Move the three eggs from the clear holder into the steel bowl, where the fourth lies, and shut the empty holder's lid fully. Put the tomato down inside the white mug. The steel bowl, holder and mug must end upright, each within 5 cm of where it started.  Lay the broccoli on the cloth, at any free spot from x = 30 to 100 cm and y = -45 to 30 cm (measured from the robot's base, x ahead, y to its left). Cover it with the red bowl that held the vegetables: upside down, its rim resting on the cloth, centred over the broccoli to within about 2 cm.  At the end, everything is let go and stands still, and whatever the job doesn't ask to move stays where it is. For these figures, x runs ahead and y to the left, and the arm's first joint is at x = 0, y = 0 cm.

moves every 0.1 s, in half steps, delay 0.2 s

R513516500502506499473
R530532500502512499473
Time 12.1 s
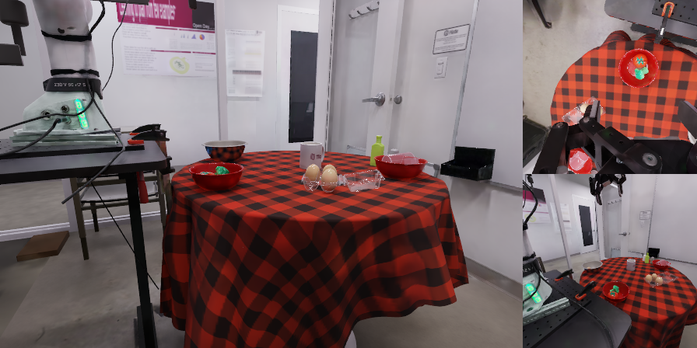C514 R466443460508597479437521574089e345365443

R559568501506526499476
R585598498509538500486
R606624496512548501495
R618638497513552502500
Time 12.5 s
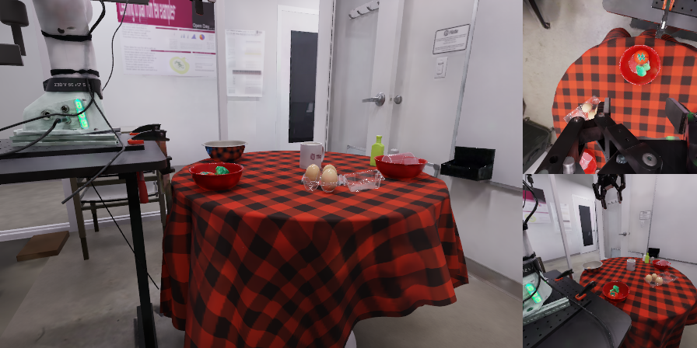C514 R470447460508598480441521578064e350363445

R625640498513556502500
R631636499510556502500
R635634499510556502500
R635634499510556502500
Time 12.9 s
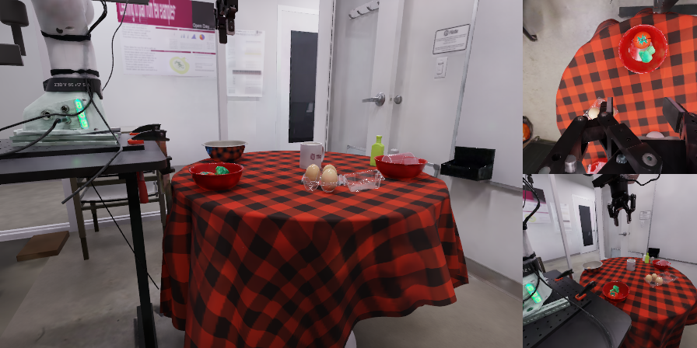C514 R484466460505599485462516591061e371358451

R637634498512556501500
R638636496512556501500
R638636496511556499500
R638638496509556500500
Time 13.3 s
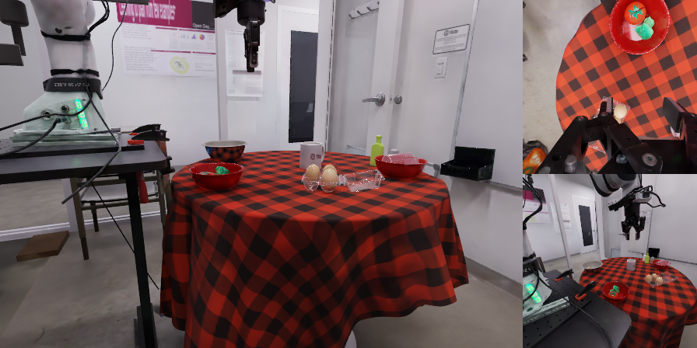C514 R501485461501600491487510599061e398360458

R637640498509552500500
R637642498509550500500
R633642500509542500500
R628642503507536501500
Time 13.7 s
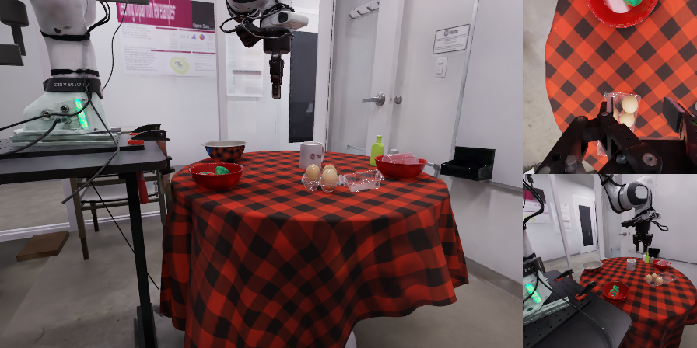C514 R518505460500600496513504599061e422370463

R613630504506526499500
R599618505504518500500
R580590506504512498500
R562566506504508498500
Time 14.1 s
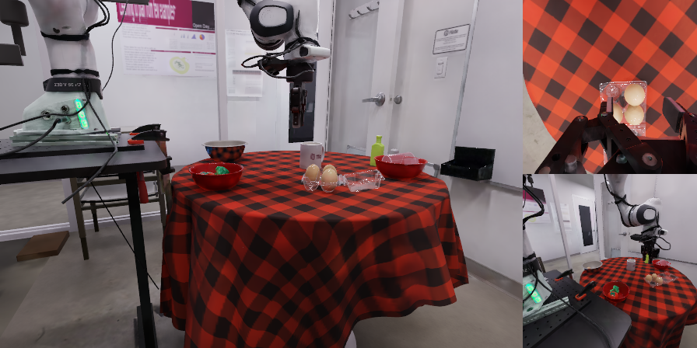C514 R533524459499600498529502596061e440385465

R544536506504506498500
R529516508504506498500
R519504506504506498500
R513500507504506500500
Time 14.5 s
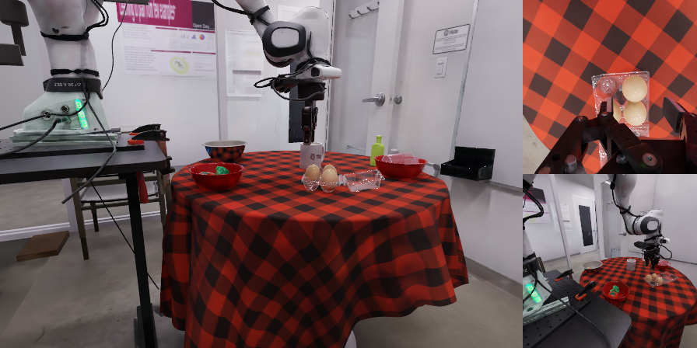C514 R540534459499600498531502595061e447395465

R508500507504504500500
R505502506
R505502504
hold
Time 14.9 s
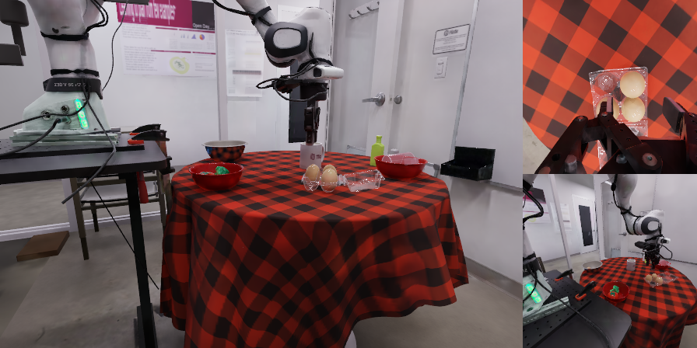C514 R542534460500600499532501595061e448396465

hold
hold
hold
hold
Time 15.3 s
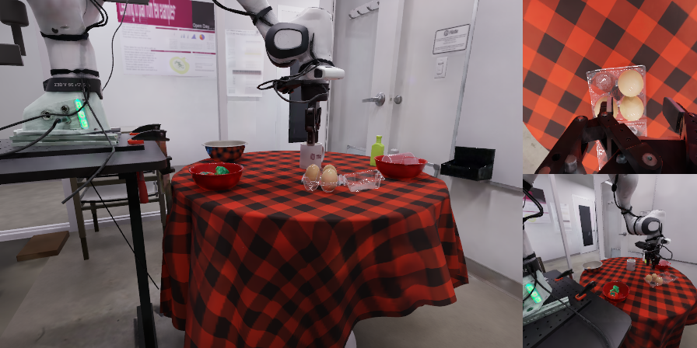C514 R542535460501600500533500595061e448397465

hold
hold
hold
R503524501
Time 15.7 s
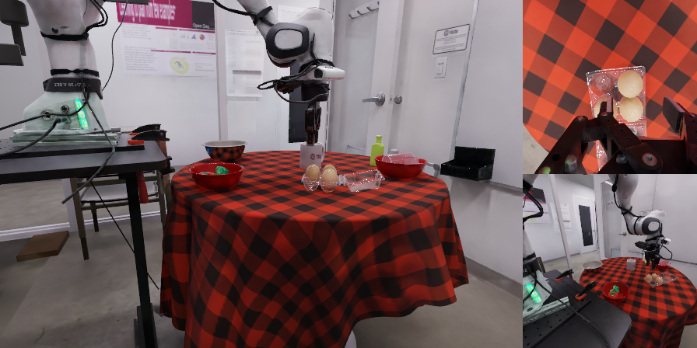C514 R542535460500600500533500595061e449397465

R507548501
R513580502
R519604501
R521604501
R521596498
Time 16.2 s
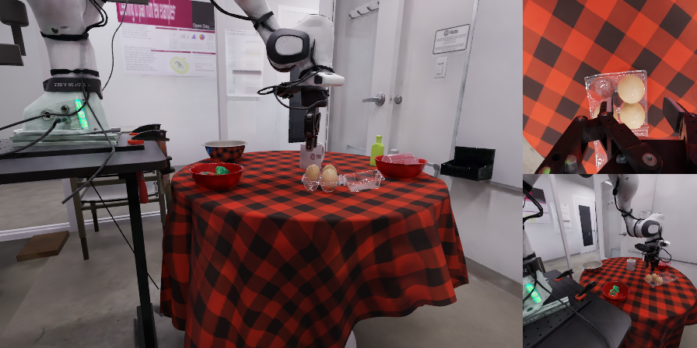C514 R542540461498600500533500594061e450401465

R520570499499498494500
R520548499499498494500
R518524500499498494500
R518510500
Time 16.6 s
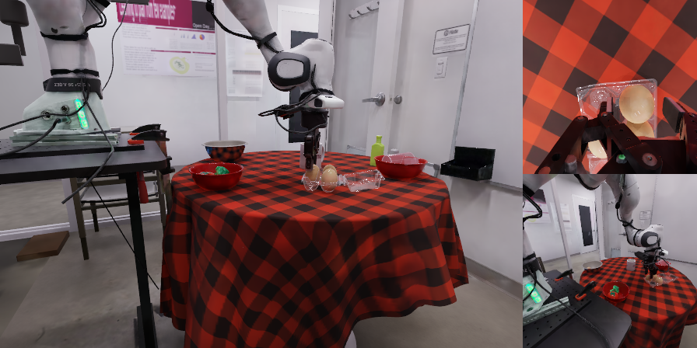C514 R542554461497600500533501594061e455410465

R515502499500498496460
R512502498500498496460
R508502498500498496460
R506504499500498496460
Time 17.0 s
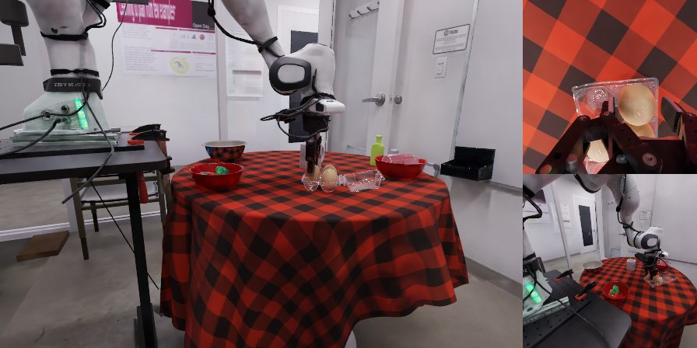C514 R543556461498600500532501595053e456413465

R505504497500498496460
R504506498501498497460
R497492499499498498460
R493480499
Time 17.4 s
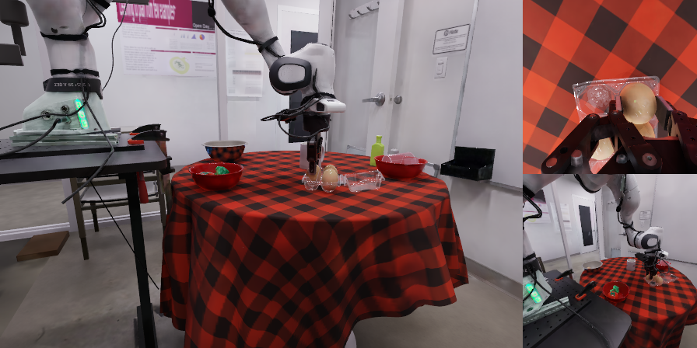C514 R544555461499600500533500595043e456413465

R490452498
R486424498
R483382502
R476348506
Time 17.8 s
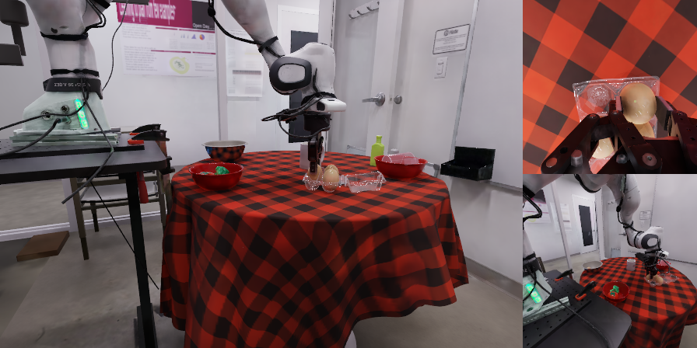C514 R545554461500600500533500594043e455412465

R444338536498502505490
R414342565497506506490
R377386602497514506490
R351430625495518507490
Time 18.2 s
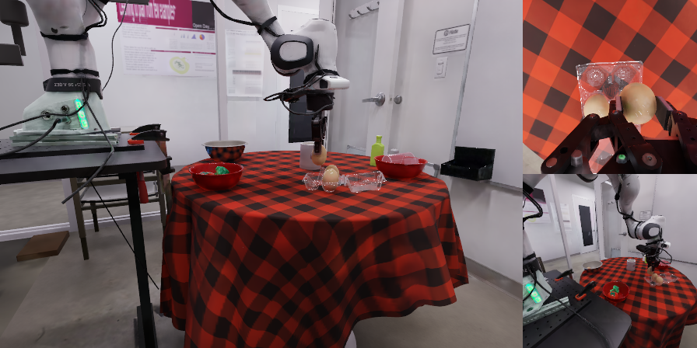C514 R547538463503600502533497594043e451402465

R338464634495522507490
R340482631494524505490
R347484625495526503490
R354482622496526500490
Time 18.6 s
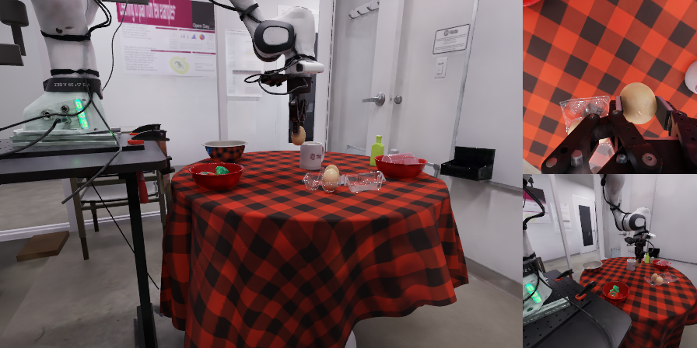C514 R532529484500600502540498592043e441389473

R358478621496526500490
R360476621497528499490
R363474621497528499490
R365476622497528499490
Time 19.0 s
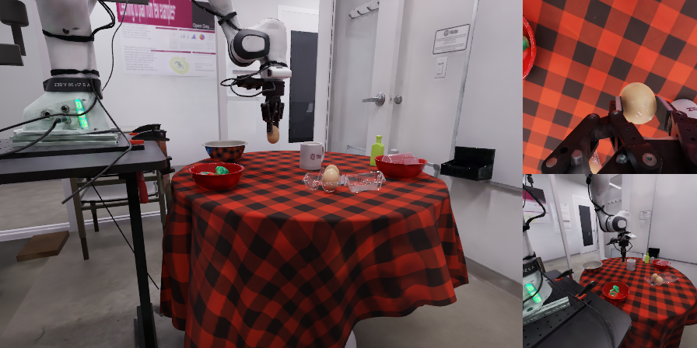C514 R513530506500600501550499587043e433383483

R367476621497528499490
R368478623497528499490
R374480618498526501490
R380480612498526501490
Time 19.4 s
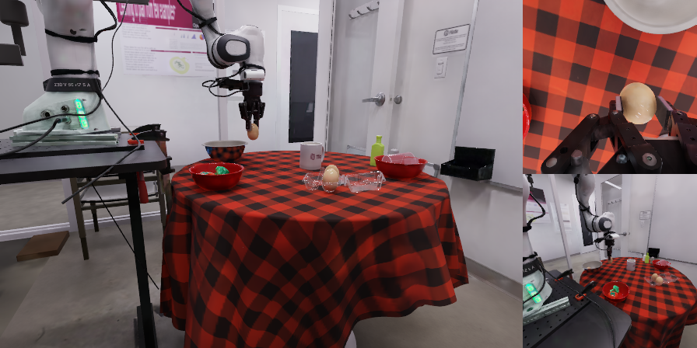C514 R494530528500600500559500581043e424380492

R400480593499524498490
R415480576499522498490
R441482547499518498490
R458482524498514501490
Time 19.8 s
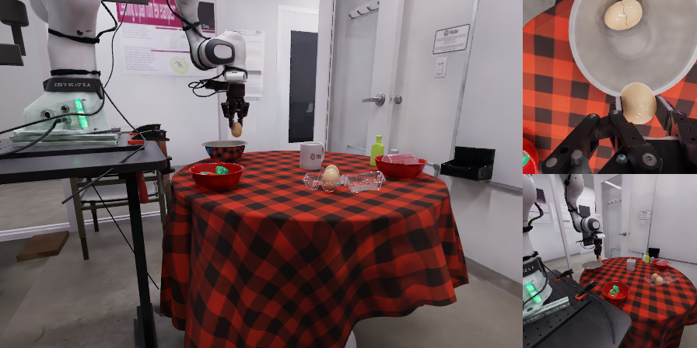C514 R478530548500600500567500574043e416379499

R479484502498510501490
R489484492498508501490
R494484488497506499490
R492484489
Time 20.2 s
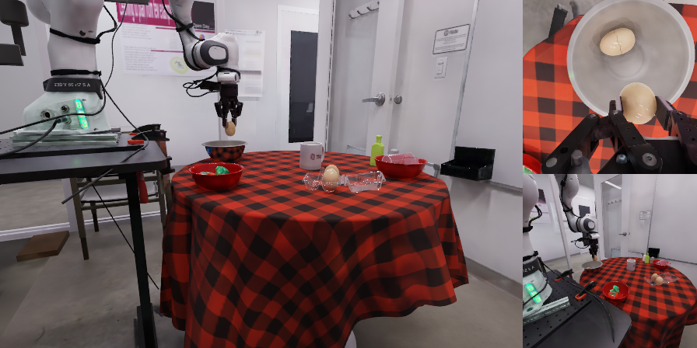C514 R472530554500600500570500571043e413379502

R491484491
R489484492
R489484492
R488486490
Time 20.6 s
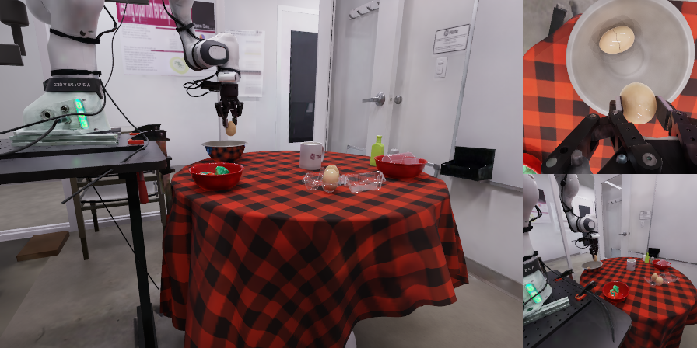C514 R473530554500600500571500570043e412379502

R491488491
R494492492
R497496495
hold
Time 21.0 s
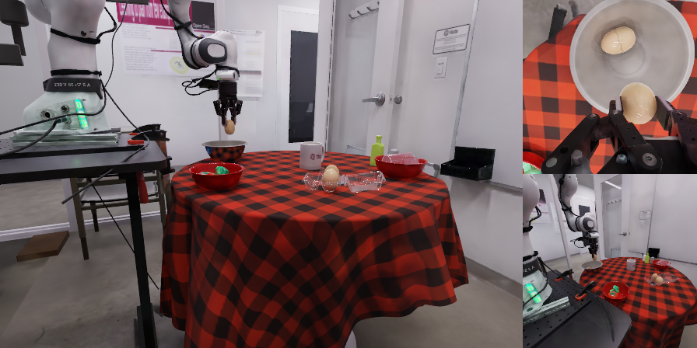C514 R471528553501600500572500569043e411378502

hold
R501504502
R501504502
R501504502
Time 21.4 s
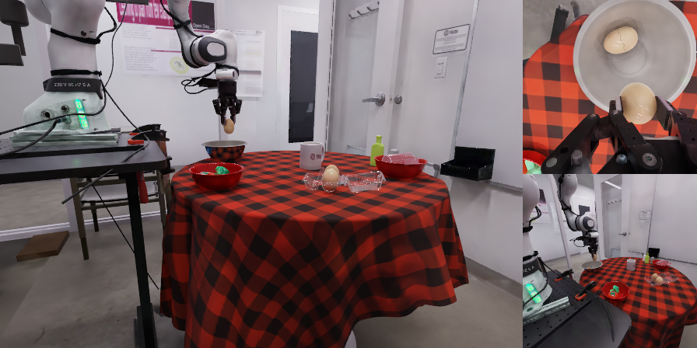C514 R471527553500600499572500569043e411378501

R501504502
R501504502
R501504502
R501504502
R499526507
R496548513
R494580519
R497606524
R504616525
R511618521504504498490
R516598518506504499490
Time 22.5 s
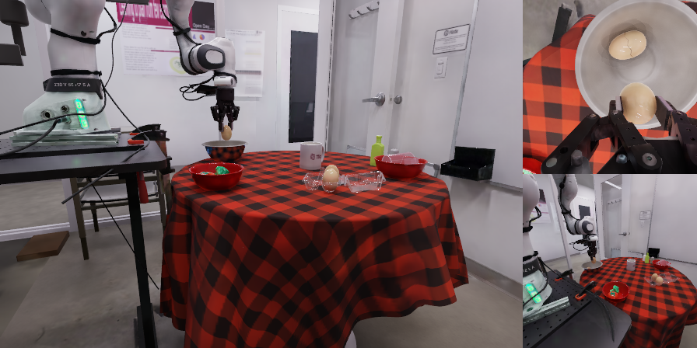C514 R468536553499600498571502571043e413382505

R520578517506504499490
R520554517506504499490
R520540517506502499490
R516524518506502499514
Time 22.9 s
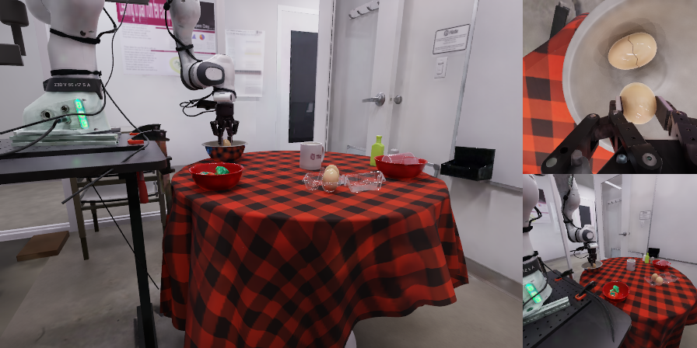C514 R467550553499600497571503570043e417391511

R515516515506502499514
R512512514506502499514
R511510512506500499507
R512484510506500499500
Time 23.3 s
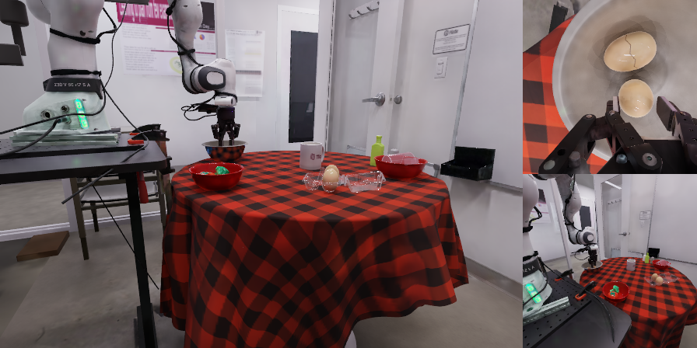C514 R468552554499600497572503570053e419394513

R514460509506500499500
R521412493506502499506
R526368477504502500506
R549372429503508501500
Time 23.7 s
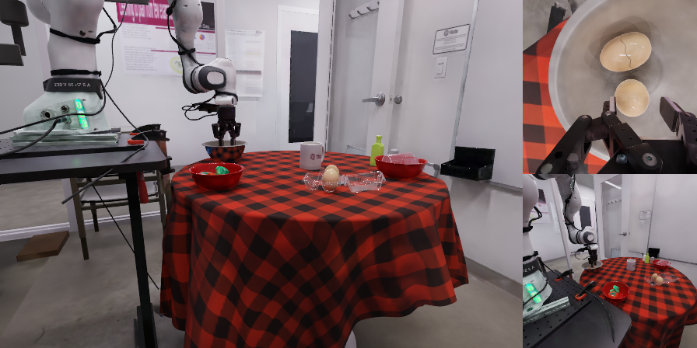C514 R469551555500600498572501569057e419392512

R567392386501512502500
R581432352500514504500
R590466336500516504500
R593484336500516504500
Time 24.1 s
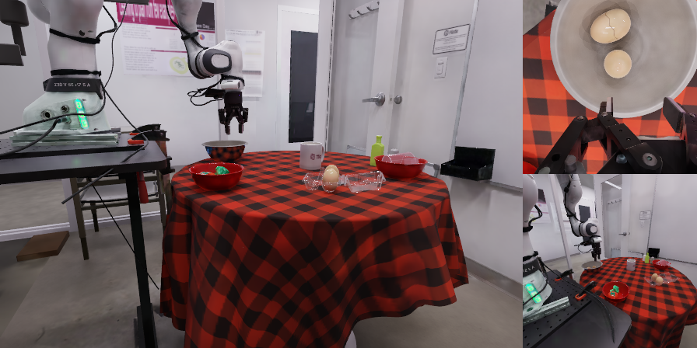C514 R479536548502600500576499565062e417384504

R592492344500516504500
R592492353502516504500
R594492361502518504500
R600492364502518504500
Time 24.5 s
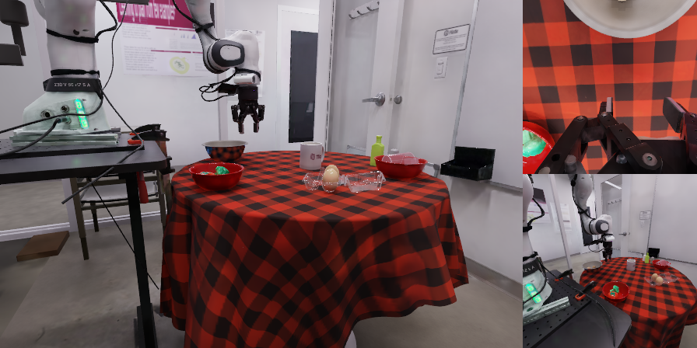C514 R495534523501600499582500558062e424381494

R606496366501518502500
R612500365501516502500
R614506364501516502500
R617510365502516504500
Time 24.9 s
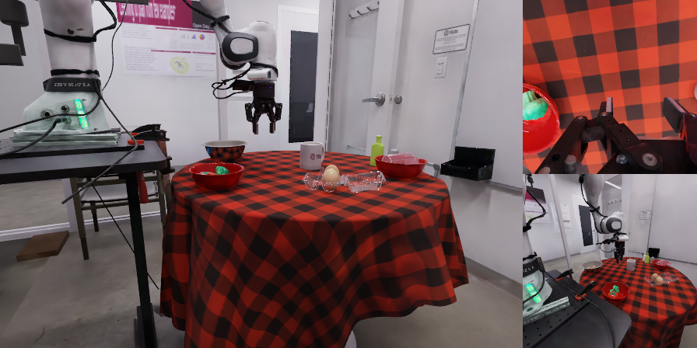C514 R509532501501600499587500549062e430382486

R618510364502518504500
R618512364501518502500
R621512365501516502500
R620514367503516501500
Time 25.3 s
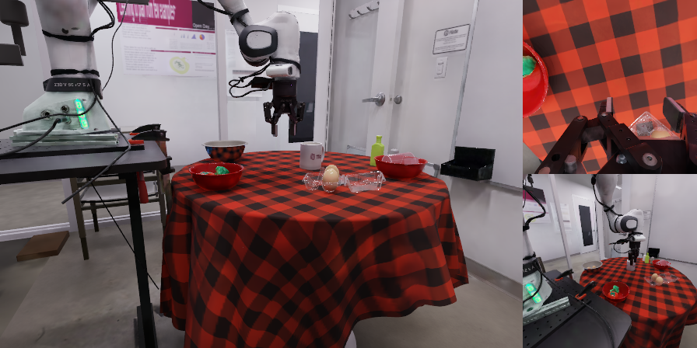C514 R525531479500600499592500540062e438387478

R619518370503514501500
R608532387503512501500
R596544403501508502500
R574552434
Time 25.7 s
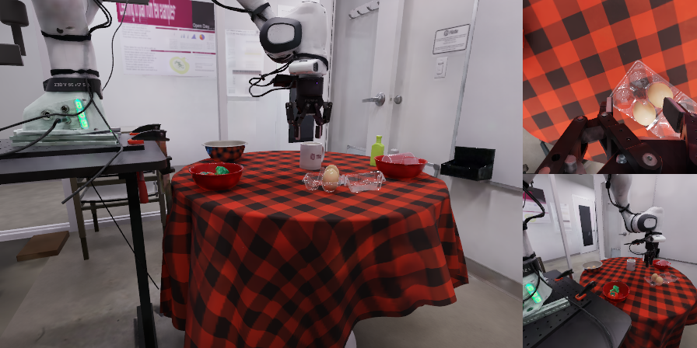C514 R541531457501600499595500531062e446395471

R557554459
R539540484
R526526498
R517512502
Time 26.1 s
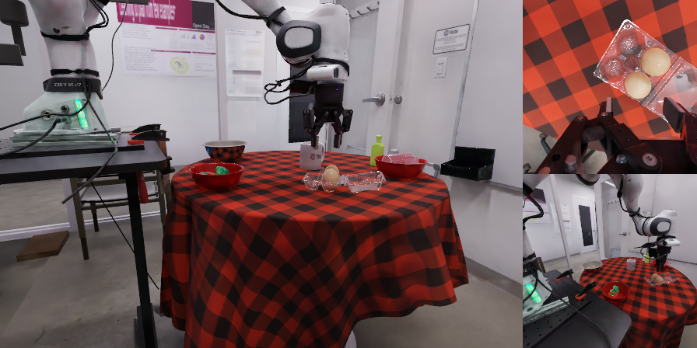C514 R550536446500600498596500527062e452404466

R511504503
R508502503
R504502500
R503504496
